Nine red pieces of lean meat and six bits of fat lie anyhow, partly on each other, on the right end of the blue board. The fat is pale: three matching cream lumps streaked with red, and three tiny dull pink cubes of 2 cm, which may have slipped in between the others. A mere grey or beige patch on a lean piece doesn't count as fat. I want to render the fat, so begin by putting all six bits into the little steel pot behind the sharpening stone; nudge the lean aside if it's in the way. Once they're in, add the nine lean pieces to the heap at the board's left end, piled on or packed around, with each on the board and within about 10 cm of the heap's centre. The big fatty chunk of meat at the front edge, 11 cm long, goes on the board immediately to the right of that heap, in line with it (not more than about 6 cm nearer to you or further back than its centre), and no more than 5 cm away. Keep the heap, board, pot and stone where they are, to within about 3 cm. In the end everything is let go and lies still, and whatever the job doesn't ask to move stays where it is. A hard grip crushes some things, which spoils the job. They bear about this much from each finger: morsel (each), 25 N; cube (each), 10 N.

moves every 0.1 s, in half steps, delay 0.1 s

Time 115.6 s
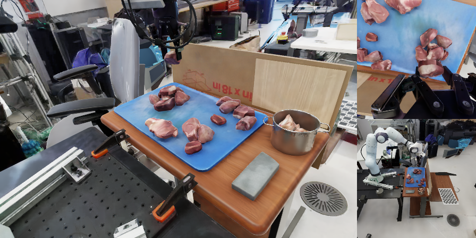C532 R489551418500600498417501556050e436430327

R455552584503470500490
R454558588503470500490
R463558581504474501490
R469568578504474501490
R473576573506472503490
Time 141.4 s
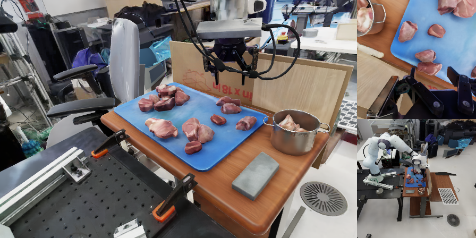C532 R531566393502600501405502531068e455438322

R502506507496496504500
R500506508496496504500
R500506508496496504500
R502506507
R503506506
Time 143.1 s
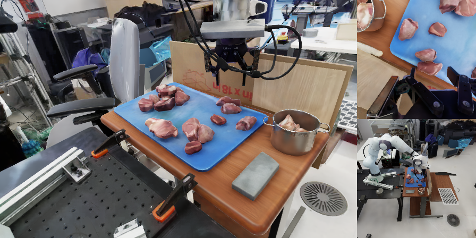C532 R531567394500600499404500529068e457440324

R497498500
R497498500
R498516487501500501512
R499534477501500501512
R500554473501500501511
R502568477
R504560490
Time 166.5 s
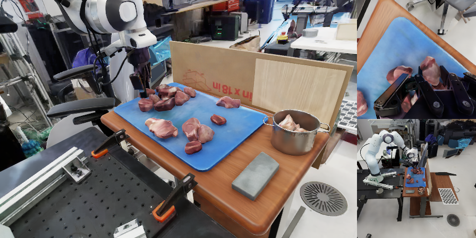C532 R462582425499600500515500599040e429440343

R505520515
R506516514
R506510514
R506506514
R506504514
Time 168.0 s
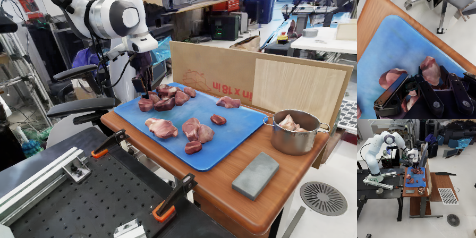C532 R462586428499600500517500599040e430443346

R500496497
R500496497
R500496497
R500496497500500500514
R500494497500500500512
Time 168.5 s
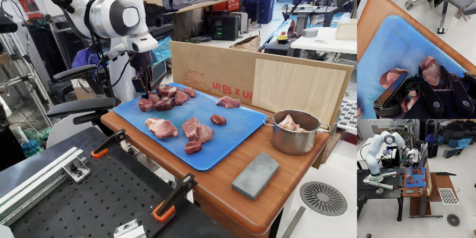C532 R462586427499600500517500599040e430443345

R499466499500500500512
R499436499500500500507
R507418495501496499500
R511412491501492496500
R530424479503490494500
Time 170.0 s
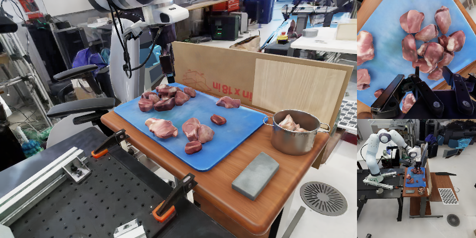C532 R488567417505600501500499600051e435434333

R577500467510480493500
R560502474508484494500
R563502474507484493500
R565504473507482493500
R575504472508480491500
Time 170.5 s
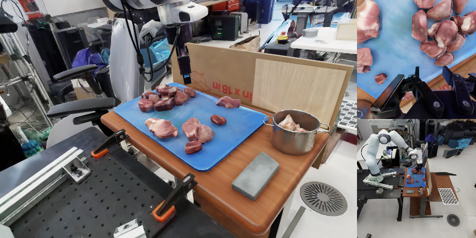C532 R502567411507600504492497600051e440434331

R561504478507484493500
R567506478507482493500
R571508479507480493500
R578508480510480493500
R566510488508484494500
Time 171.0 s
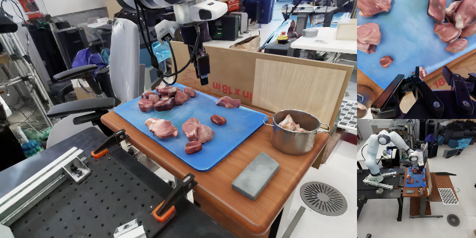C532 R513566404509599505484496599051e443434329

R561512493508486494500
R551514501508486494500
R546516507508488494500
R543516507508488497500
R539516508508490497500
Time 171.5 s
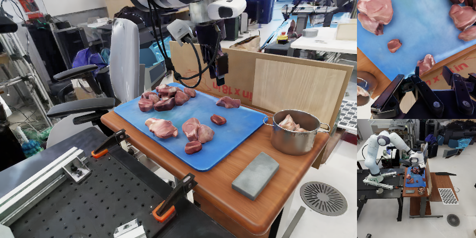C532 R523565399511599507477496597051e447435326

R534516510508492497500
R530516512508492497500
R526516513508492497500
R525516515508492497500
R526514513508494497500
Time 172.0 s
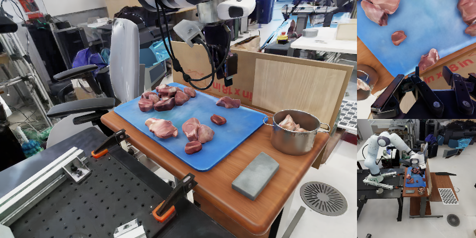C532 R528565398512599508474495596051e449436326

R522514515507494498500
R518514516507496498500
R511516518507496498500
R508516518507496498500
R508516518507496498500
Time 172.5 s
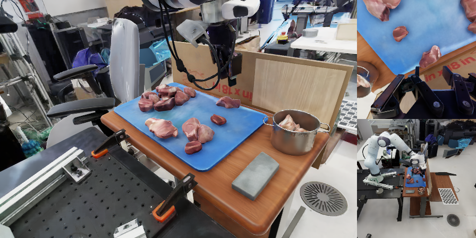C532 R530565397512599508472495596051e450436326

R508514518507496498500
R508514515507498498500
R506510511
R503506506
hold
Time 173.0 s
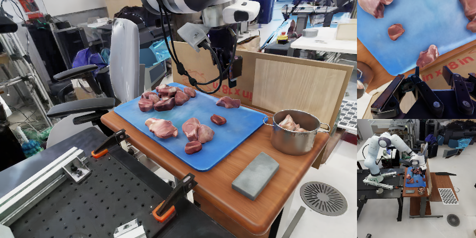C532 R530567399512599512471492595051e451437327

hold
R499496499
R499496499
R497496497
R497496497
R497496497
R497496497
R497496497
R497498497
R491510497497498500528
R486524498497494500528
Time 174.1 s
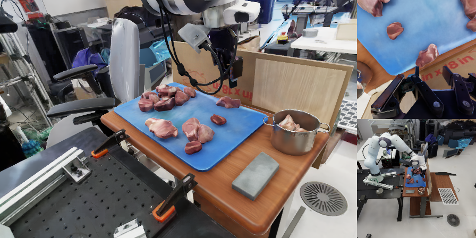C532 R531568400513598512471492595053e451438327

R484544499497490500526
R486562501497488497516
R493556499497490497508
R500558500499494499500
R506552503
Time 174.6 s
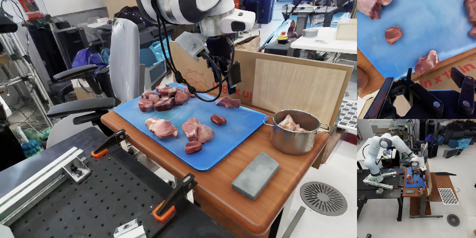C532 R528573400512599512467493594079e452440328

R509548505
R510544507
R512538508500496497500
R513536509
R513534509
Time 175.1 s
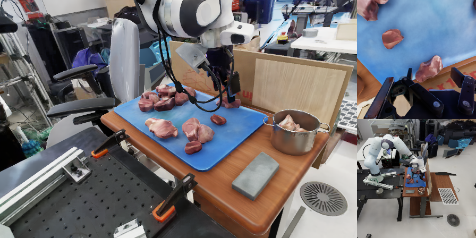C532 R528580400512599512466493594079e454443330

R513532509
R513532509
R512528508
R512522508
R509516508
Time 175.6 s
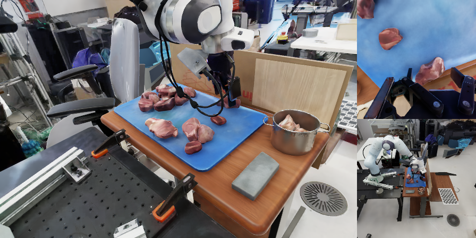C532 R528583400512599512465493594079e456445332

R509514508
R507512507
R509512505
R507512504
R506510503
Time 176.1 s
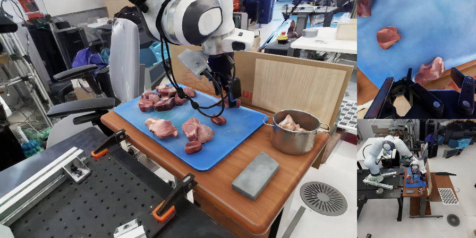C532 R529584401512599512465493593079e456446332

R504506501
hold
hold
R501496499
R500496497
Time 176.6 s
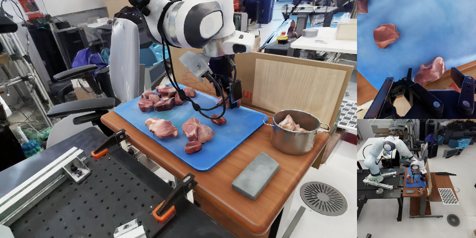C532 R530585401512598512465493593079e457447333

R498498496
R497498497
R497498497
R497498497
R497498497
R497498497
R497498497500500500460
R497500497500500500460
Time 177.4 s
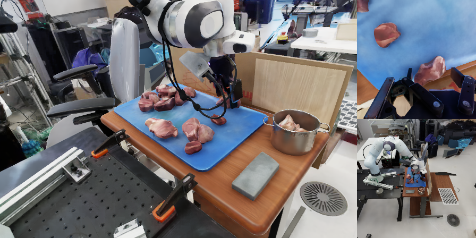C532 R530585401513598512464493593078e457447333

R497500497500500500460
R497500497500502500460
R497500497500502500460
R497502497499502501460
R496506496499500501460
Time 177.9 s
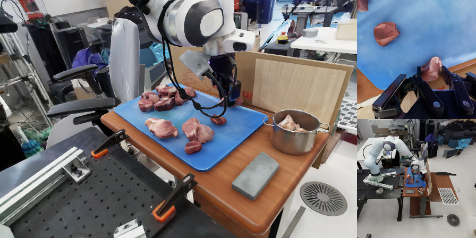C532 R530584402513598512464493593044e457447333

R496508496499500501460
R494508495499500501460
R494508495499500501460
R494508495499500501460
R495508493
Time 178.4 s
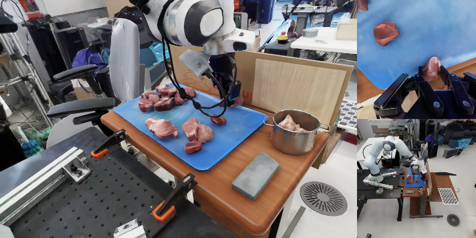C532 R530584402513598513464493593040e456446332

R497508494
R497508494
R497508494
R490488493496500502490
R484468494494500503490
R460446502492500509490
R438426508489500512490
R409406522486500515463
R388390535484500515467
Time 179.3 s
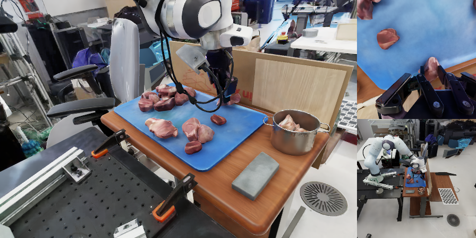C532 R524579402508599508465495594028e453443332

R380376544485500513471
R380368547485500513475
R413392532490500510478
R450420519495500506481
R483450506499500501484
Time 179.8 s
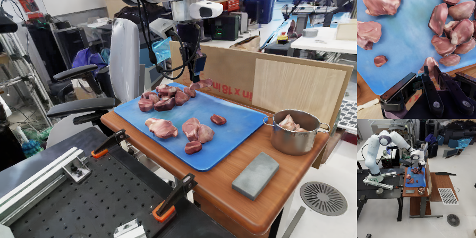C532 R505565409500600500465500594013e444436330

R497468500500502500490
R500476500500502500495
R500476503
R500500500
R500500500
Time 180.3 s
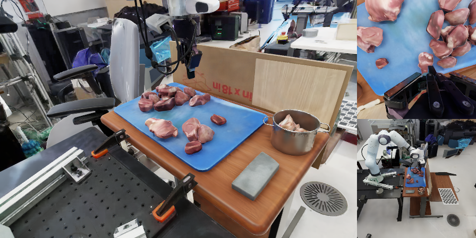C532 R503563409500600499465501594000e442434329

hold
R503494506
R507490510
R509488511
R508488512
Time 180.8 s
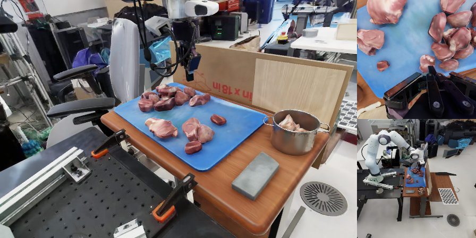C532 R502565407499600498465501594000e442434329

R507490510
R505492507
R503494506
hold
hold
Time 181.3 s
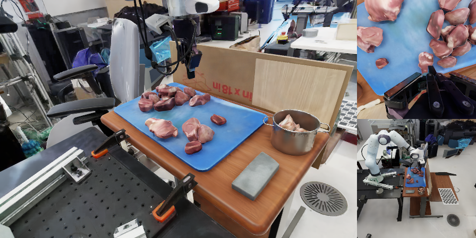C532 R503563409500600500465500594000e442434329

hold
hold
hold
R506512500499500501540
R511522502499500501540
R519538504500500500540
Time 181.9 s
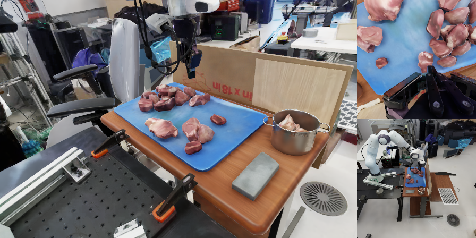C532 R504563409500600500465500594007e442434329

R526554508500500500540
R529570510501500499538
R529578510503500500529
R523566510503500500520
R517560511501500501512
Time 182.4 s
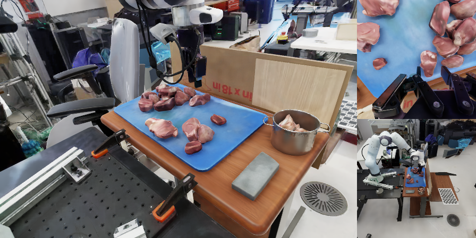C532 R506571408501600500467500594050e445437332

R512550511
R508546512
R508542512
R506540511
R506536511
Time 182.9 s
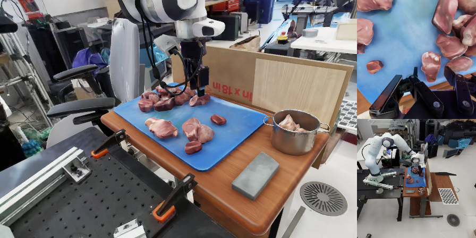C532 R507578408501600500467501594058e447441335

R506534511
R506534511
R505532510
R505528510
R505522510
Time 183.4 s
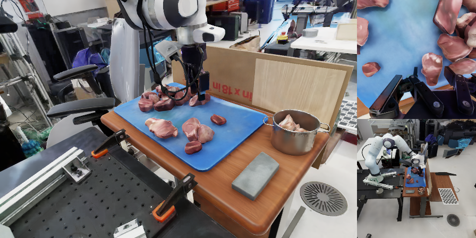C532 R507581408501600499467501594058e448443336

R505518510
R505514510
R505514510
R503514508
R502510507
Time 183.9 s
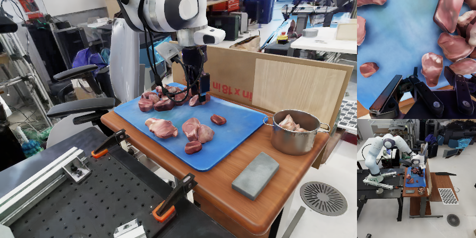C532 R508583409501600500467501594058e449444337

R499506504
hold
hold
R497496500
hold
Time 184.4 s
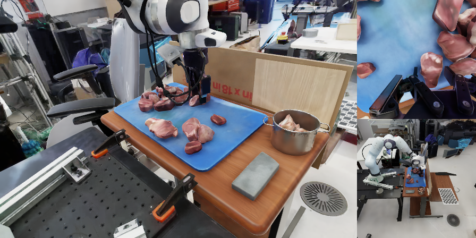C532 R508584410500600501467500594058e450446338

hold
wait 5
R498498496500500500460
R496498496500500500460
R496498496500500500460
R494500495500500500460
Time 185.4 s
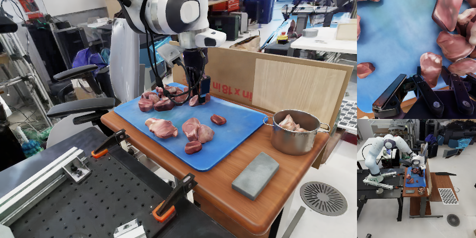C532 R508584410500600501466499594041e450446338

R494500495500500500462
R493502493500500500464
R493502493500500500465
R493502493500500500466
R493502493
R493504493
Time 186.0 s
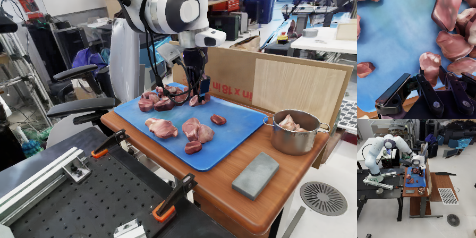C532 R508584410501600501466499594034e450445337

R493504493
R493504493
R494504495
R496504496
R497504497
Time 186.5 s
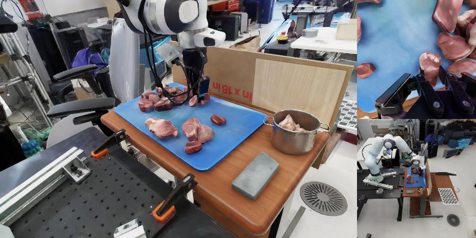C532 R508584409501600501466499594033e449445337

R499504499
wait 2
R499472499
R499442499
R490418499
R483398501
R467396500
R453404500
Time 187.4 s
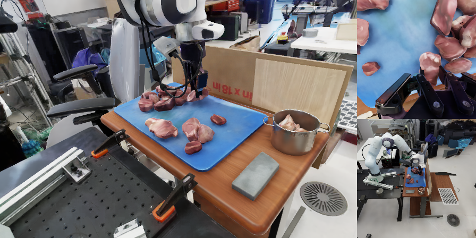C532 R506577409500600501466499594033e447441335

R432424497497502500490
R418440497
R429454497
R426466497
R423472497
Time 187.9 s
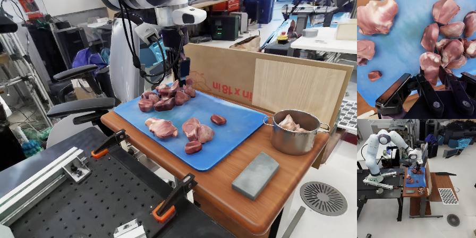C532 R493568409499600501465499594033e440433330

R419476499497504497490
R443476502
R444484505
R449490505501502493490
R462492506501502493490
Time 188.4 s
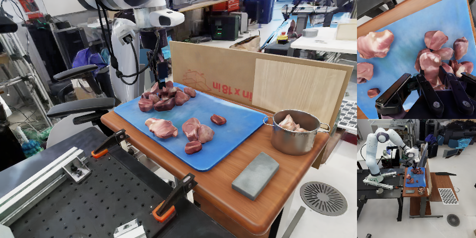C532 R477568408497600498465500594033e434430328

R475496509501502493490
R490498510504502493490
R505508513504504493490
R512514514504504493490
R515520516504502493490
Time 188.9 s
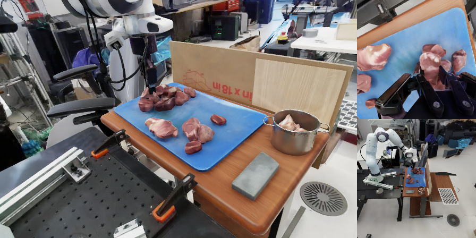C532 R470571407496600498465501594033e432430328

R518522519503502494490
R518522522503502494490
R519520523503502494490
R519516526504502493490
R521514528504502493490
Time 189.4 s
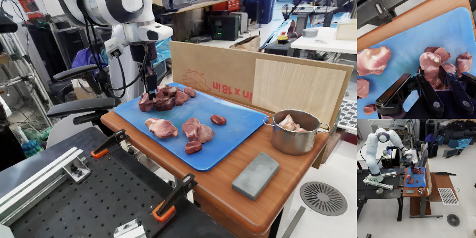C532 R470576406496600498466501594033e433431330

R521514528503502494490
R521508525503502494490
R521504525501502493490
R521504525501502493490
R521504525501502493490
R521504525503502494490
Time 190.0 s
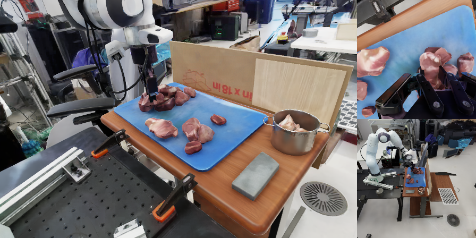C532 R470577406497600498466501594033e434432331

R521504525503502494490
R519504523
R516504521
R512506514
R507504507
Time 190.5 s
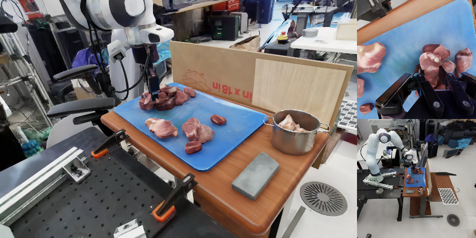C532 R472578409499600499466500594033e434433332

R503504503
hold
hold
hold
R500500500500500500514
R500500500500500500512
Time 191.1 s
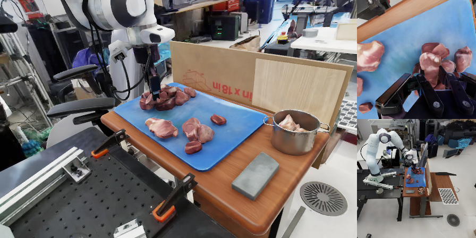C532 R472578409499600499467500594033e435433333

R500476500500502500512
R500450497500502500507
R500442494500508500500
R498438485497514500500
R499440466496524502500
